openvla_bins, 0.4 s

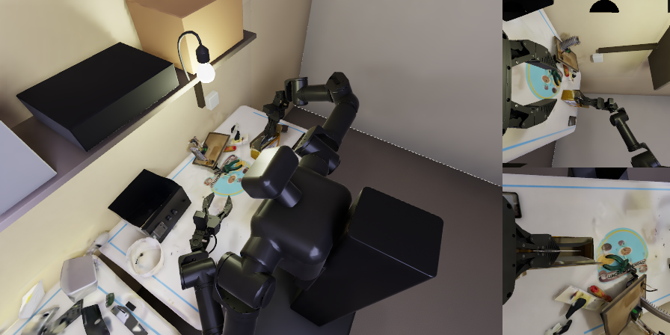R 95 -175 1400, -23 77 60, -73 -54 42, 2. L -132 127 1086, 22 -66 71, 97 18 -14, 65. Camera 1123, 0 -60 -80

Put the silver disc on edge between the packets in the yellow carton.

128 128 128 128 128 128 25 128 128 128 128 128 128 155
